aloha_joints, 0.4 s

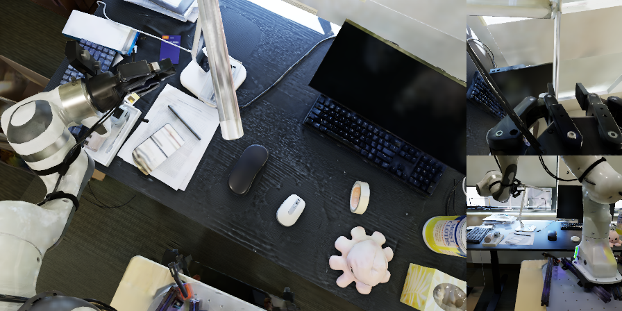R joints 85 39 -38 -97 -67 95 -135, 573 339 381, 69 -72 4, -11 -6 99, 35. Camera 324 84 1044, 19 8 -98, 38 -93 -1
[1.487, 0.688, -0.667, -1.686, -1.166, 1.664, -2.358, 0.40]

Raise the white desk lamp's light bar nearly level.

done
